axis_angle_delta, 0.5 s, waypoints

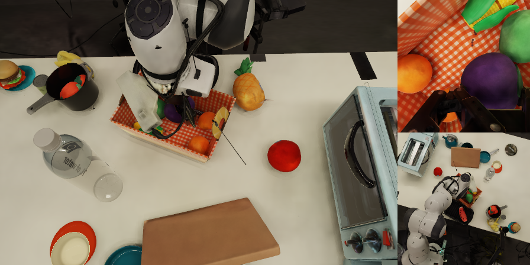R 456 -280 55, -11 10 -99, -99 -14 10, 61. Camera 806 -366 631, -42 16 -89, 38 92 -2

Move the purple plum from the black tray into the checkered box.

position: 0.9 -0.4 -1.7; rotation: -0.05 -1.00 -0.06 1.4; gripper: 2.1
